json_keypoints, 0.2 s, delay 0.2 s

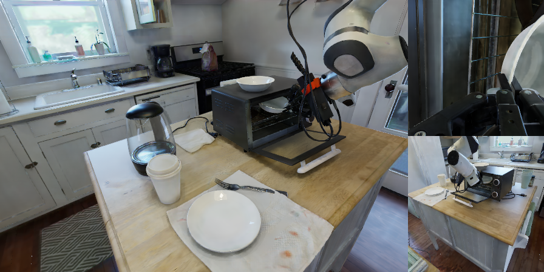R 665 -204 132, 79 -2 -61, 61 -4 79, 5. Camera 298 463 407, 71 -53 -46, -63 -78 -7
{"arm": {"points": [570.7, -201.5, 205.9, 657.9, -203.7, 122.6, 673.1, -204.8, 142.2]}}

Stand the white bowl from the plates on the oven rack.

{"arm": {"points": [590.1, -205.4, 182.9, 676.5, -209.7, 99.1, 689.3, -210.4, 114.9]}}
